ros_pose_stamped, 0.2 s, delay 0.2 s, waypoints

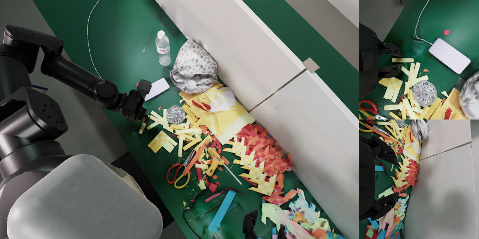R 381 -333 241, 78 23 -58, 28 -96 -1, 92. L 210 264 42, 0 -1 -100, 56 -83 1, 28. Camera 233 -11 940, 14 19 -97, 81 -58 0
right_pose: {position: {x: 0.3807, y: -0.3327, z: 0.2413}, orientation: {x: -0.881, y: -0.123, z: -0.451, w: 0.068}}
right_gripper: {position: 0.0924}
left_pose: {position: {x: 0.2105, y: 0.2643, z: 0.0424}, orientation: {x: 0.956, y: 0.293, z: 0.000, w: 0.003}}
left_gripper: {position: 0.0279}

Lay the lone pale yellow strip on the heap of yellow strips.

left_pose: {position: {x: 0.2103, y: 0.2647, z: 0.0313}, orientation: {x: 0.956, y: 0.293, z: 0.000, w: 0.002}}
left_gripper: {position: 0.0280}
